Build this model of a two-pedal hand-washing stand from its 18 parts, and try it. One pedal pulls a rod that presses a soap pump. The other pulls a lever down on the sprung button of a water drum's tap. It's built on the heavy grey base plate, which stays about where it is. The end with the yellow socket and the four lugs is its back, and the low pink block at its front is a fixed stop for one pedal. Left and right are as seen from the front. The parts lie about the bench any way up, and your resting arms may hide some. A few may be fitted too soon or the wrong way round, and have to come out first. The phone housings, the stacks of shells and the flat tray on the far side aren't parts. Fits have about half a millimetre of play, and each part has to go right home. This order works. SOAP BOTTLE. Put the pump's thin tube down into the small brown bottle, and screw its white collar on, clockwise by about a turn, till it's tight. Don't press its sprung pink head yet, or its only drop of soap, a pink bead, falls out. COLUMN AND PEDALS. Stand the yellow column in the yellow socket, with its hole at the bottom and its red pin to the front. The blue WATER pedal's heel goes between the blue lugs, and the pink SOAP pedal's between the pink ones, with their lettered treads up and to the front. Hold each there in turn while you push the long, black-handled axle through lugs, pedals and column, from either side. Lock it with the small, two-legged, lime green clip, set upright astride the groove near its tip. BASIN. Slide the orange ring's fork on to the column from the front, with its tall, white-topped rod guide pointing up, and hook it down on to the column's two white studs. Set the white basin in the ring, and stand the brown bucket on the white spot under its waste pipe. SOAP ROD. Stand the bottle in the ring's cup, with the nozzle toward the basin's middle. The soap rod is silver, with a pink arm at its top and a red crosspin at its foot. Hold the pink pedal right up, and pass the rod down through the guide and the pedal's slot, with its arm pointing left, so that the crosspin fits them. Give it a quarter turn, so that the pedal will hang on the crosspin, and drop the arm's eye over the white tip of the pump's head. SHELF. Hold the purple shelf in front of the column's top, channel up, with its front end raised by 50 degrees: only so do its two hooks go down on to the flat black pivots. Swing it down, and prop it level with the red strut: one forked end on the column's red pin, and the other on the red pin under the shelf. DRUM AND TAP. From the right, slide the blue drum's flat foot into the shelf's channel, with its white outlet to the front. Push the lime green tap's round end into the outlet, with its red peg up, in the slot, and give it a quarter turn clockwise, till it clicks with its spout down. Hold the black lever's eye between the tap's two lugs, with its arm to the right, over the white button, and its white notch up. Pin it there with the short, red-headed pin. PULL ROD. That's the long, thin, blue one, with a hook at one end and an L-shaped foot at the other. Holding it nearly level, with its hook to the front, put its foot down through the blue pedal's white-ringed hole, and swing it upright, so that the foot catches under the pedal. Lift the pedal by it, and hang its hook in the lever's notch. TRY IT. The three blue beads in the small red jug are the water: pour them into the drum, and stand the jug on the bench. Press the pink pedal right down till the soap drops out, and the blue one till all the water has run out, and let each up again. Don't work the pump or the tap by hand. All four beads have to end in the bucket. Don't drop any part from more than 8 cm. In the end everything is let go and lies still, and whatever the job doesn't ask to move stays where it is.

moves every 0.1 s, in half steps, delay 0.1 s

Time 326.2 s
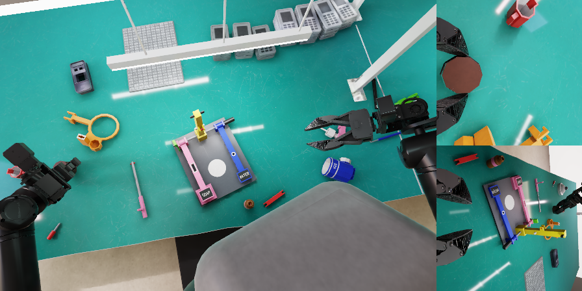C574 R564680307415553496495500600040e628638225 L367713288464587534572502570057e410637191

L498470502
L498482500
L500494500
hold
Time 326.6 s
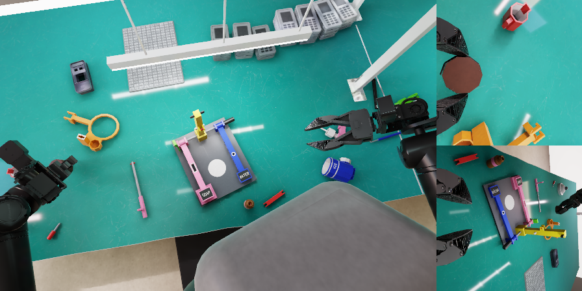C574 R564680307415553496495500600040e628638225 L367708288464587535572502570057e409636190

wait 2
L536502514507506493490e502500490
L632506545521518471490e504498474
L751504562532532445490e507496459
L835486544535538425490e509494447
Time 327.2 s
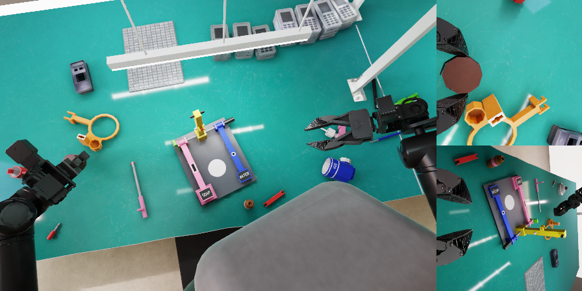C574 R564680307415553496495500600040e628638225 L386708295481586547576483563057e410636187

L713488510520524455490e506494465
L700472484516520454490e506492465
L728438483519516436490e505488460
L696450469511514447490e505492468
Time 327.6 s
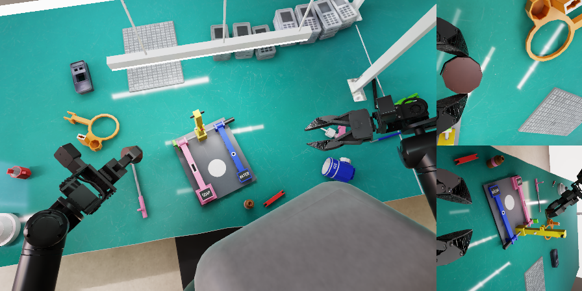C574 R564680307415553496495500600040e628638225 L437701299526574562569441542057e411635179

L574482480503506480490e502496486
L515496494
hold
hold
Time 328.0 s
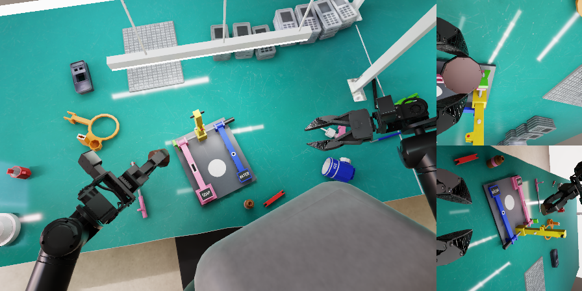C574 R564680307415553496495500600040e628638225 L454697296540567563560429537057e411634176

hold
L529502497498500487490e510510500
L609504482495502457490e535532498
L706488469494504418490e567558497
L774448462493506389490e597576503
L790390469494504373490e618580512
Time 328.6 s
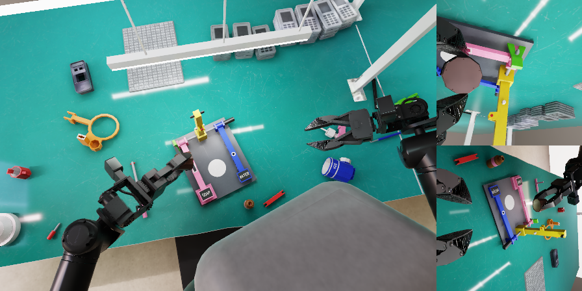C574 R564680307415553496495500600040e628638225 L482693292565546561526411538057e421642176

L757342481494502369490e626572520
L700328492492500381490e622556525
L636352499494500408490e601538524
L579404499496500442490e564520517
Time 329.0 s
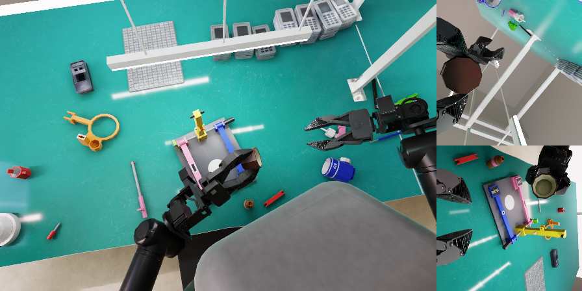C574 R564680307415553496495500600040e628638225 L528662289577481560449425542057e443654179

L533464500498500477490e527508509
L508494499
hold
hold
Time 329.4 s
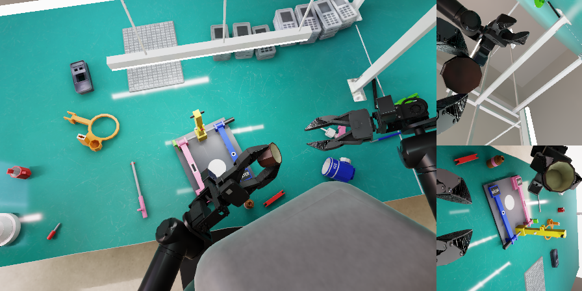C574 R564680307415553496495500600040e628638225 L535654289573469561437435543057e450656181

hold
R478490484494500511500e491508492
R433464454483502538500e475524469
R404440433474504556500e460534450
R424448444478504547500e465528455
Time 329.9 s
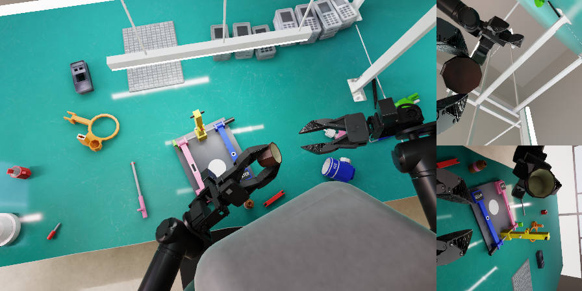C574 R556675302407537493496507600040e626640222 L535654289573469561437435542057e450656181

R468476474490502521500e483512479
R493494495
hold
hold
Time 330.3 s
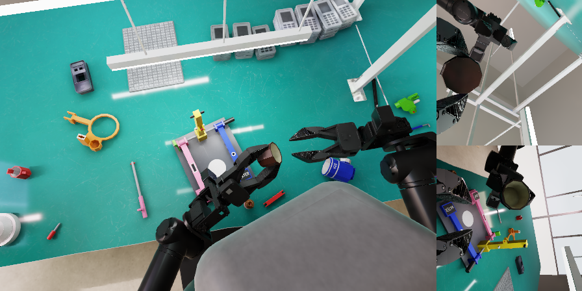C574 R549670296403522492495514599040e622643217 L535654289573469561437435542057e450656181

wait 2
R484484487496500511500e490506490
R450448463483502538500e469518468
R430420445474502554500e452526449
R447434452478500545500e457520456
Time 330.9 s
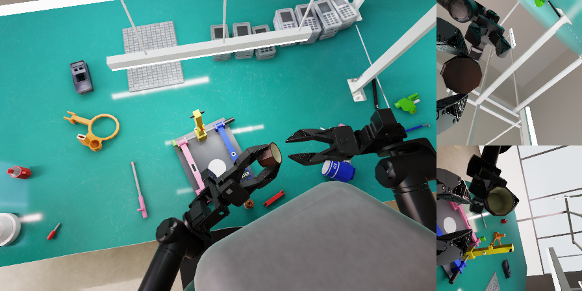C574 R543662292400504493494520598040e619645214 L535654289573469561437435542057e450656181

R477468478490500521500e479508478
R495494495
hold
hold
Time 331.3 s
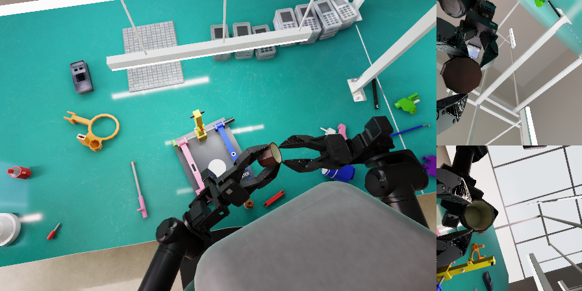C574 R538656288401489493490526596040e614647209 L535654289573469561437435542057e450656181

hold
R492498499502502498532
R486494498504502499532
R485492495505502497524
R484492497505502497508
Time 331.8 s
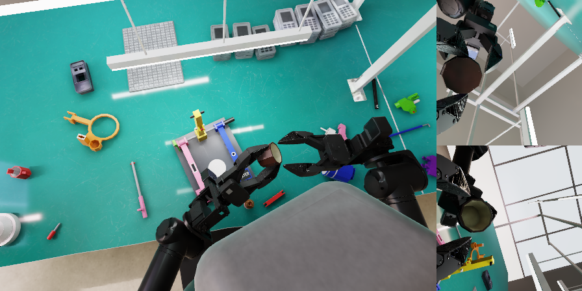C574 R536655288401490494492524597067e614647208 L535654289573469561437435542057e450656181

R489496496
R488500498
R486500498
R486498498
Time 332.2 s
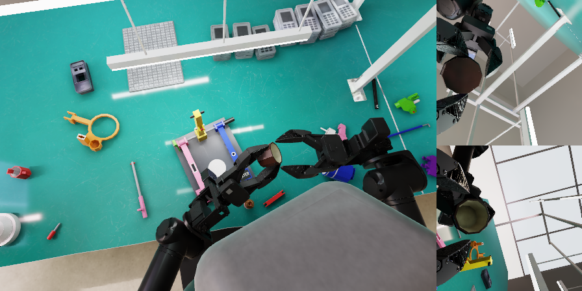C574 R534654288401491495493523597072e613647207 L535654289573469561437435542057e450656181

R488500500
R490500500
R490498500
R490498498
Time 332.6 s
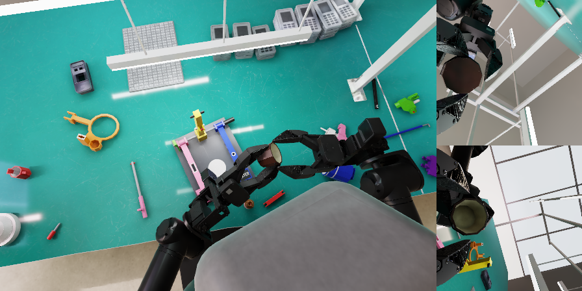C574 R532654287401491495493523597072e613647207 L535654289573469561437435542057e450656181

R490500498
R490500500
R490500500
R492498501
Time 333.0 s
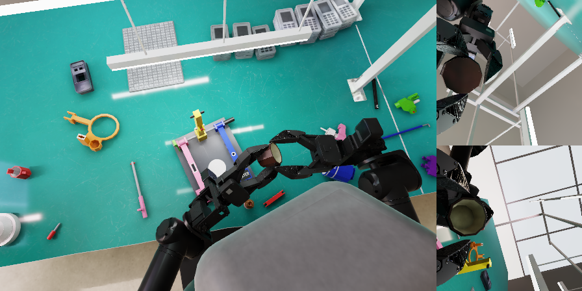C574 R530654287401491495493523597072e612648207 L535654289573469561437435542057e450656181

R492498501
R492498501
R490500498
R490500498
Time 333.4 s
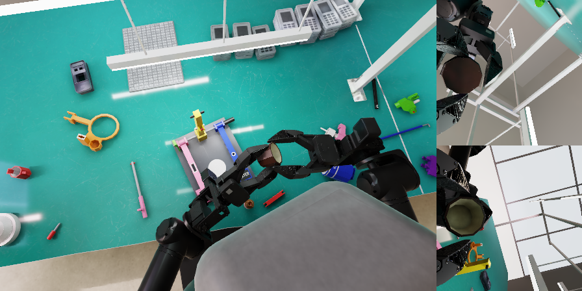C574 R529654287401491495493523597072e612648207 L535654289573469561437435542057e450656181

R492500499
R496500501500500500460
R498500502500500500460
R500500500500500500460
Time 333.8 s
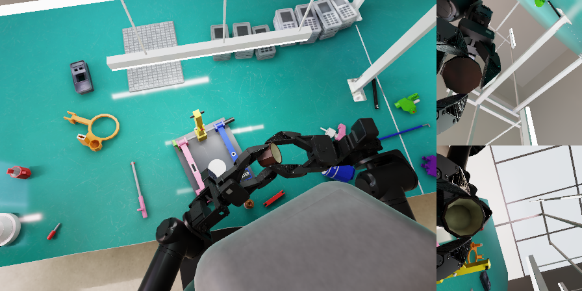C574 R528654287401491495493523597061e611648207 L535654289573469561437435542057e450656181

R500500500500500500460
R500500500500500500460
R500500500500500500460
hold
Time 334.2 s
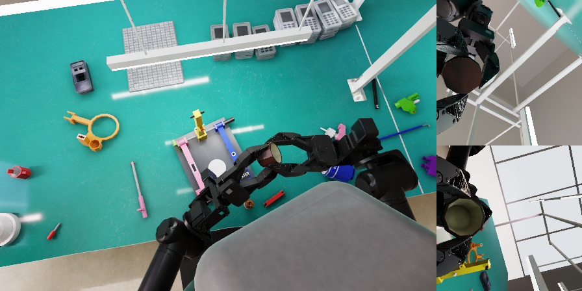C574 R528654287401491495493523597058e611648207 L535654289573469561437435542057e450656181

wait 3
L500500500500500500516
L500500500500500500516
L500500500500500500513
L500500500500500500506e491500505
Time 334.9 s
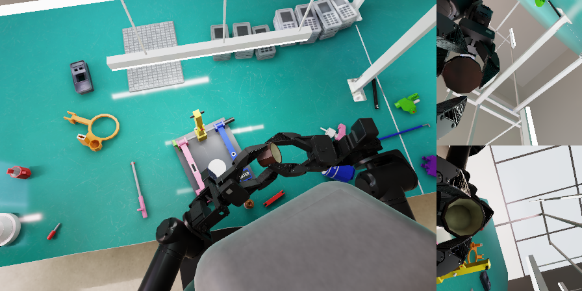C574 R527654287401491495493523597058e611648207 L535654289573469561437435542068e450656181

Le491500505
hold
hold
hold
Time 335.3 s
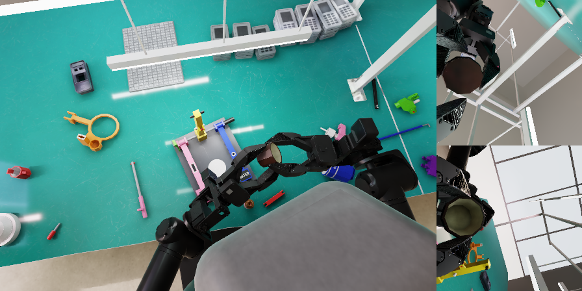C574 R527654287401491495493523597058e611648207 L535654289573469561437435542071e449656181

L478512484e484494489
L439528451e459480467
L429536443e452476459
L459528469e472484475
L489508492
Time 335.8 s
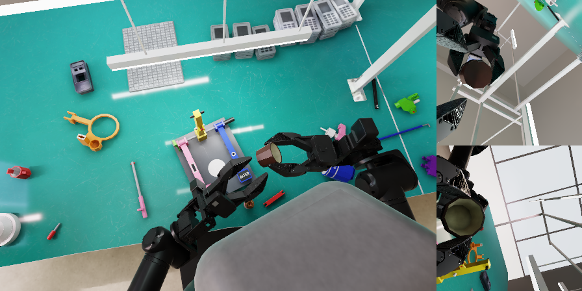C574 R527654287401491495493523597058e611648207 L526658281573468561437435542071e443653176

hold
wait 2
L492504499500498502500e496498497
L475518502503494509500e489494492
L450540506507488519500e480488486
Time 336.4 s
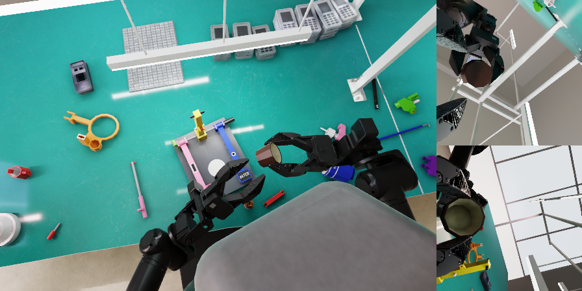C574 R527654287401491495493523597058e611648207 L524659281573469561437434541071e442652175

L424556507509482530500e469482480
L398566503512480537500e460474475
L379566497517480543500e454468472
L361566494522482550500e448462471
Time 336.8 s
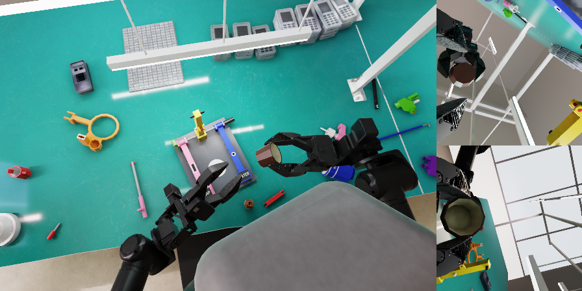C574 R527654287401491495493523597058e611648207 L508670281571479568449419528071e435648171

L352558487523486555500e444456472
L345548481527490557500e442450474
L344536473528496560500e441444476
L349522470528502560500e443442478
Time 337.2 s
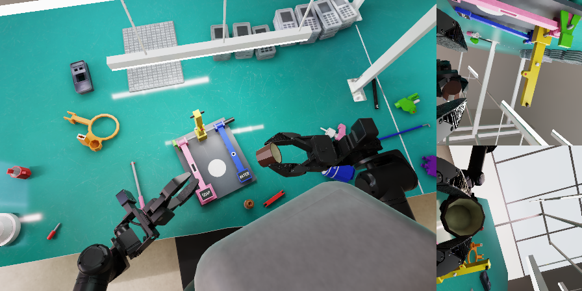C574 R527654287401491495493523597058e611648207 L479681278570494571484402507071e424639166

L360510466526508559500e446440483
L372500466523514555500e449442489
L386492468522518550500e454444496
L399486472518520546500e460450499
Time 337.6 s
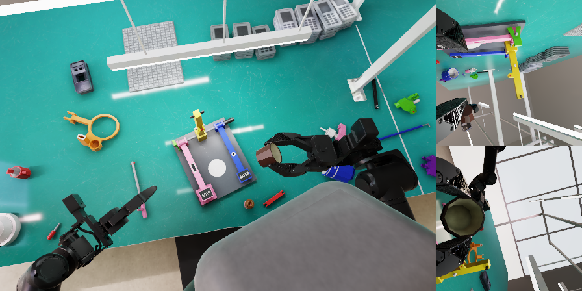C574 R527654287401491495493523597058e611648207 L452683270575510565524404488071e414628163

L417484474514520539500e465456500
L435484479511518532500e473462503
L452488486506514523500e481472503
L471492493504508513500e489484504
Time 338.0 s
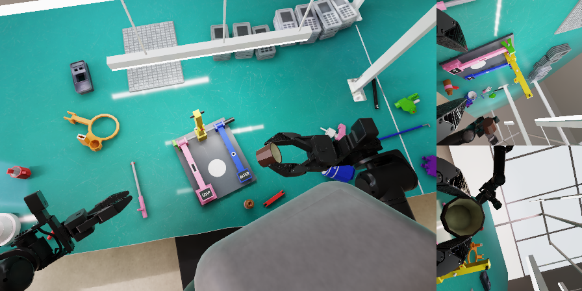C574 R527654287401491495493523597058e611648207 L436680265579524556545414474071e408620163

L488496498501504504500e496494501
L496502497
hold
hold
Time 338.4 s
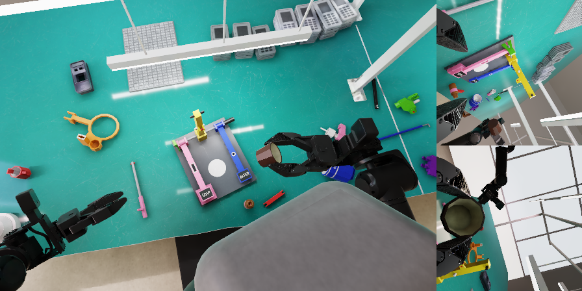C574 R527654287401491495493523597058e611648208 L434680264580527554547416472071e406618163

hold
R490506500501498496490e499502506
R466522498503492492490e494508523
R434544495505484485490e486516546
R410566491506476477490e479520565
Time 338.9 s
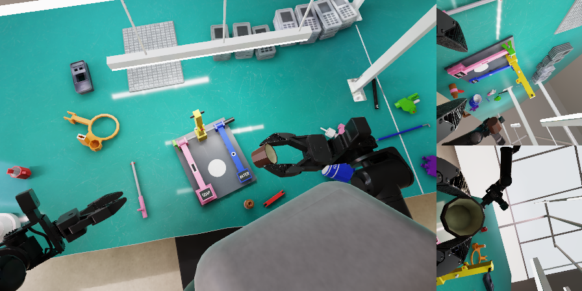C574 R523658287400496491490522597058e610649211 L434680264580527554547416472071e406618164

R397580486511470469490e474520583
R395592484519468463490e472516595
R403602483524466455490e471510598
R423606489529466452490e470502600
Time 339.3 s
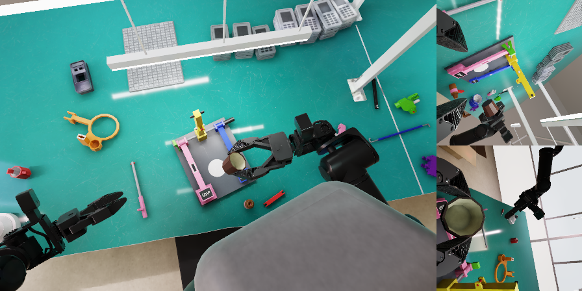C574 R506673284405518475478517596058e606653224 L434680264580527554547416472071e406618164

R445602503532470453490e471494597
R469594513534474455490e475488585
R486580520531478461490e480486572
R496560524525484470490e485486554
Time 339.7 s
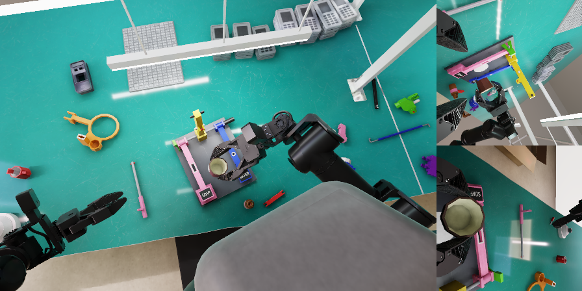C574 R494697285427559465460505592058e600652244 L434680264580527554547416472071e406618164

R501536518517492483490e492490533
R503514509507498493490e498496512
R504506503
R502502500
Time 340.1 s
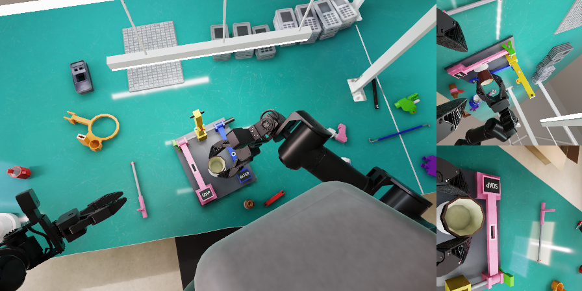C574 R494703288436570468456500590058e599650250 L434680264580527554547416472071e406618164

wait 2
R500506500
R500508500
R500512500
R498510500
R498510500498500498490
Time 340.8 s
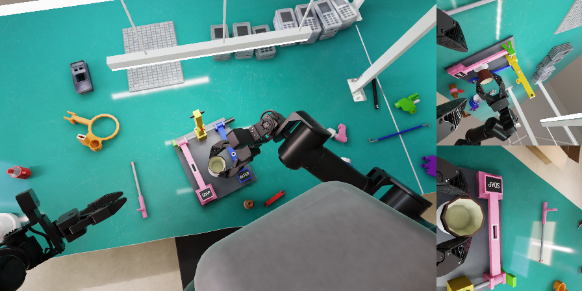C574 R494704288436570468456500590058e598650250 L434680264580527554547416472071e406618164

R498510500
R498506500
R500506502
R498506502
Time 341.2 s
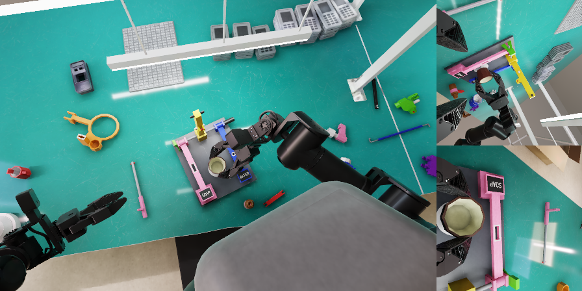C574 R494706288437570468456501590058e598651250 L434680264580527554547416472071e406618164

R498508502
R498508502
R500508502502500498490
R498508502
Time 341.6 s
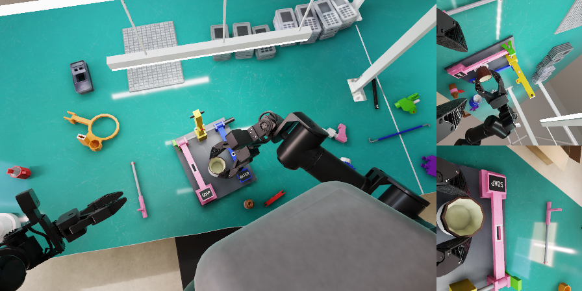C574 R494708288437571468456501590058e598651250 L434680264580527554547416472071e406618164

R498506500
R498504502
hold
hold
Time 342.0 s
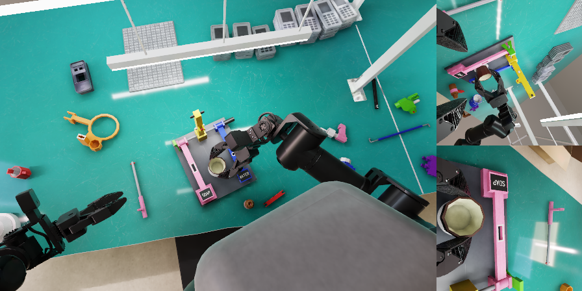C574 R494709288437571468456501590058e597651250 L434680264580527554547416472071e406618164

hold
R500500500500500500524
R500500500500500500524
R500500500500500500522
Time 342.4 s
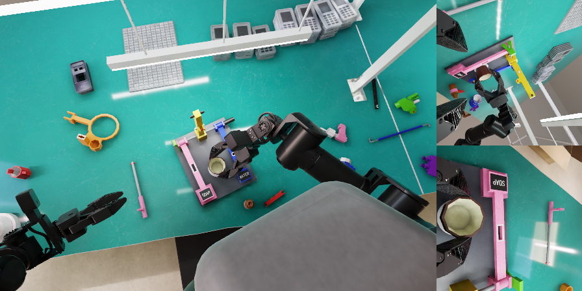C574 R494709288437571468456501590066e597651251 L434680264580527554547416472071e406618164

R500500500500500500510
hold
hold
hold
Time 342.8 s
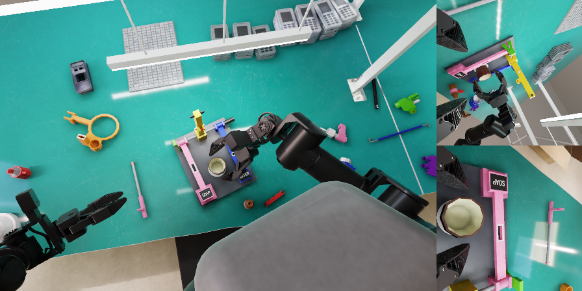C574 R494709288437571468456501590082e598651251 L434680264580527554547416472071e406618164

hold
R513488506e510496502
R534464516e526490504
R539454523e530486505
R522472516e516492503
R506492503
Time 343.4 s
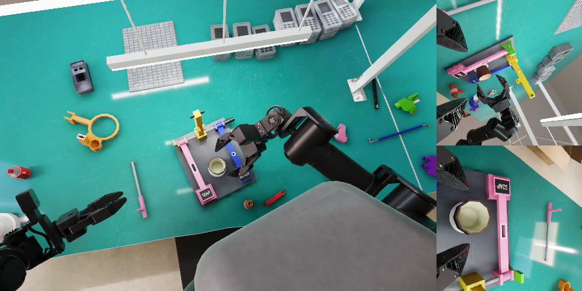C574 R499704290437571468456501590082e601649251 L434680264580527554547416472071e406618164

hold
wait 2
R515496507e510494504
R552490527496502497500e532480514
R599474560494504497500e558458528
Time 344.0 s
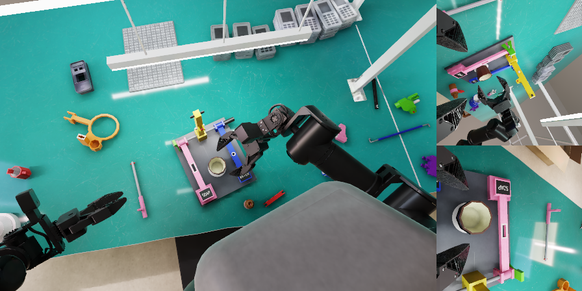C574 R502702291437571467456502590082e604647252 L434680264580527554547416472071e406618164

R638450593494508497500e579436536
R661422611498512498500e591418536
R665392614502514500500e592404530
R658370608505516505500e586400521
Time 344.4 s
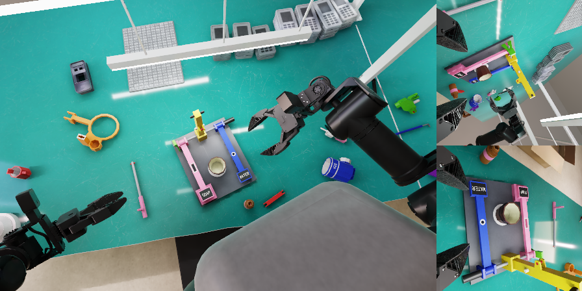C574 R529690307436569467460506591082e619635258 L434680264580527554547416472071e406618164

R636366593507514505500e571406510
R604384569507512505500e552422505
R562422541508508503500e530450501
R526470517e512480500
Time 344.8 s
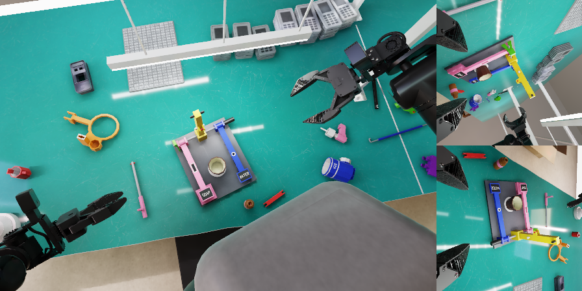C574 R554665323430568476468501595082e632618260 L434680264580527554547416472071e406618164

R504494503
hold
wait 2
L492512509501498508500e500502502
L466546531503496527500e496504513
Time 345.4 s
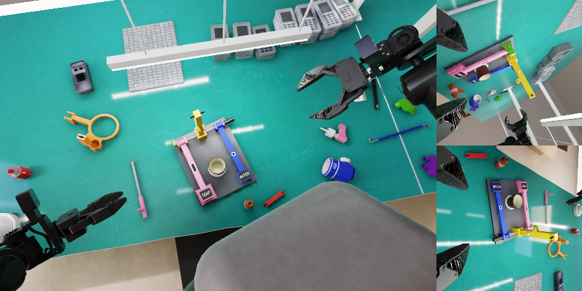C574 R556663325430568477469500595082e633616260 L433680264579528554548417472071e406618164

L431580557508494550500e489508529
L394594583512492571500e483508540
L365582602516490582500e480506547
L348552614522490583500e477502551
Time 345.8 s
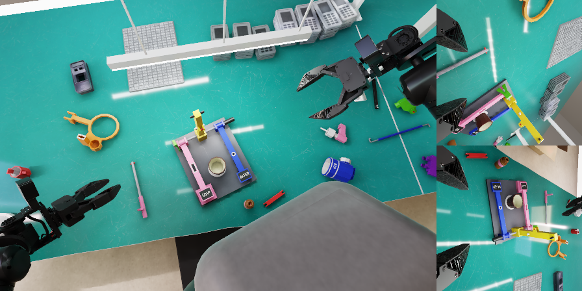C574 R556663325430568477469500595082e633616260 L419695275563550560575440472071e404620168

L351516612527492580500e479498549
L371486602527494570500e482496544
L405472579521498552500e486496534
L443476549513500533500e492496521
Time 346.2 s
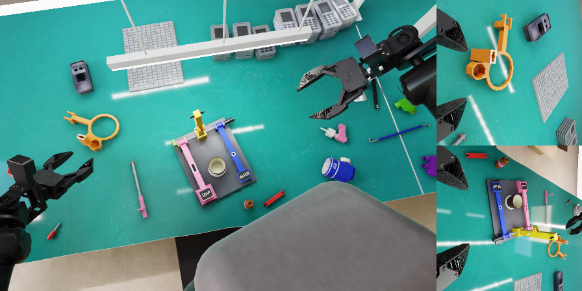C574 R556663325430568477469500595082e633616260 L386699300521563575596502472071e400619178

L479490519506500511500e497498508
hold
L500504498
hold
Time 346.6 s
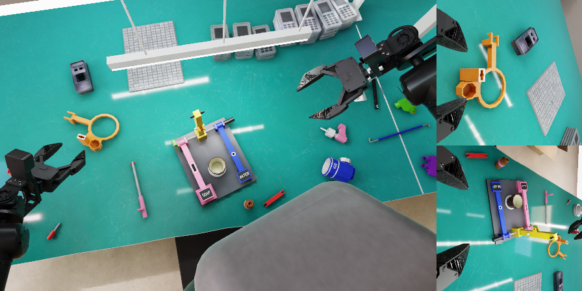C574 R556663325430568477469500595082e633616260 L381697304515561578595512472071e399619181

hold
hold
L503508509500498500479
L505516517500498500479
L506514515500500500484
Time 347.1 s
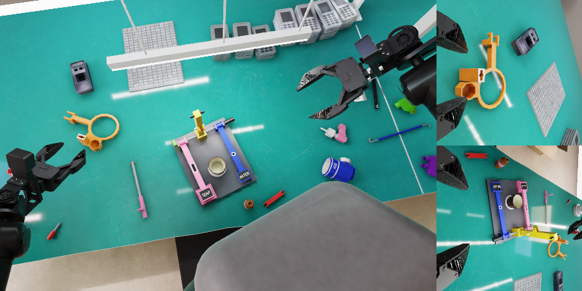C574 R556663325430568477469500595082e633616260 L381698305515561578595512473062e399620181

L503514517500500500494
L504516521
L506514515
L506514515
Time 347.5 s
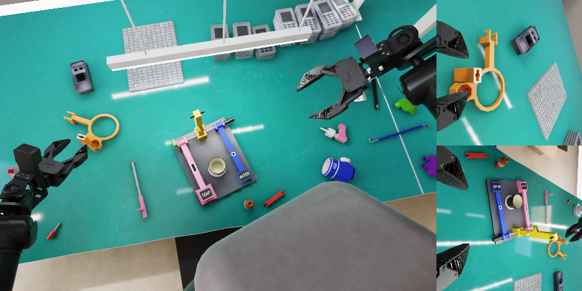C574 R556663325430568477469500595082e633616260 L382700309514561578595512473051e400623185

L505516519
L506518521
L505516519
L505514517
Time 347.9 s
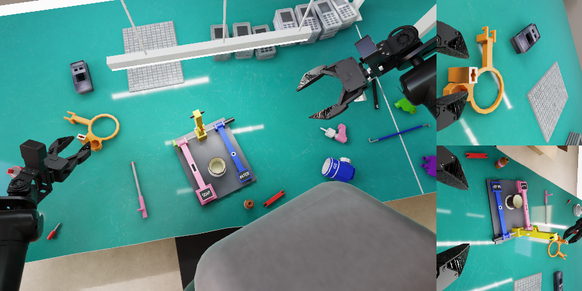C574 R556663325430568477469500595082e633616260 L383703312514561578595512473051e402626189

L504512515
L503508509498502500460
L502504502498502500460
L500500500500500500460
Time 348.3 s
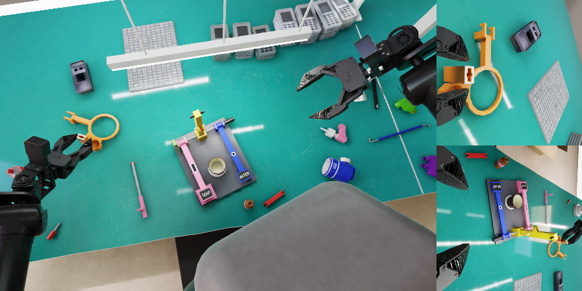C574 R556663325430568477469500595082e633616260 L383705315515562577595512472034e403628191

L500500498500500500475
L500502498500500500475
L500502498500500500475
L500488500
L500476500
